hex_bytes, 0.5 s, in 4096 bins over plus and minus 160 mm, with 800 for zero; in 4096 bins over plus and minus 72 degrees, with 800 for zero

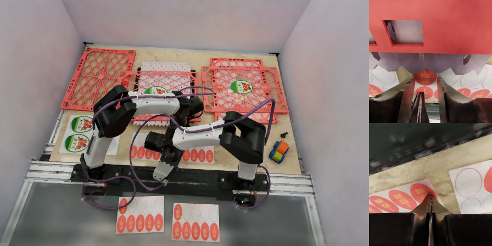R -18 853 284, -1 100 1, -92 -1 38, 0. L -3 852 353, 0 100 -3, 100 0 0, 33. Camera 867, 2 89 46, 100 -2 0

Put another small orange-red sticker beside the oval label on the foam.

7F67FB800800800800FFF7FE8407318027FE7FFB27
